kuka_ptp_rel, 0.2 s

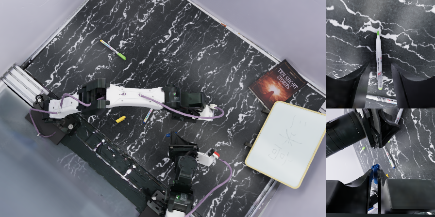R joints 27 48 23 -8 -6 78, 235 -128 139, 70 46 -54, -35 -44 -83, 12. L joints -49 140 119 -49 4 13, 341 -88 26, 17 -32 -93, -88 -47 -1, 41. Camera 159 -132 1101, 13 11 -99, 64 -77 0

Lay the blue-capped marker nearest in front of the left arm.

R: GRIP(0.0)
L: PTP_REL {A1 0.04, A2 0.10, A3 0.14, A4 -0.20, A5 0.01, A6 0.02}
